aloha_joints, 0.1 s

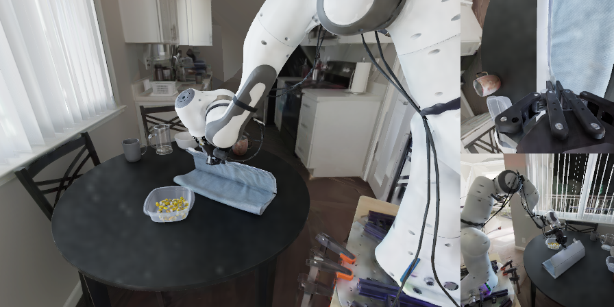R joints 20 31 -18 -111 -38 134 30, 619 -79 149, 4 -59 -81, -5 81 -59, 9. Camera 135 576 544, 52 -75 -41, -82 -57 1
[0.351, 0.533, -0.319, -1.939, -0.670, 2.339, 0.532, 0.10]

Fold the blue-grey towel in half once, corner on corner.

[0.400, 0.604, -0.314, -1.915, -0.676, 2.324, 0.608, 0.00]
